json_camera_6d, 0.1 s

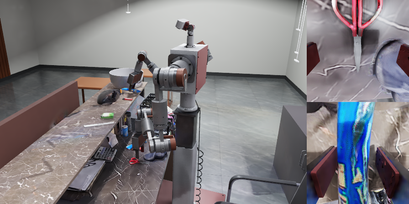R -185 -108 2267, -31 83 46, 45 -30 84, 42. L -93 356 1855, 1 94 33, 33 -32 89, 84. Camera 1043, 0 -94 -34
{"right": {"position": [-0.185, -0.108, 2.267], "rotation": [-0.839, -0.466, 0.280, 0.446, -0.297, 0.844], "gripper": 0.042}, "left": {"position": [-0.093, 0.356, 1.855], "rotation": [-0.942, -0.105, 0.318, 0.335, -0.317, 0.887], "gripper": 0.084}}

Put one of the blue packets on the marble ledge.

{"right": {"position": [-0.189, -0.109, 2.269], "rotation": [-0.840, -0.469, 0.274, 0.444, -0.303, 0.843], "gripper": 0.035}, "left": {"position": [-0.093, 0.354, 1.857], "rotation": [-0.941, -0.109, 0.320, 0.337, -0.319, 0.886], "gripper": 0.084}}
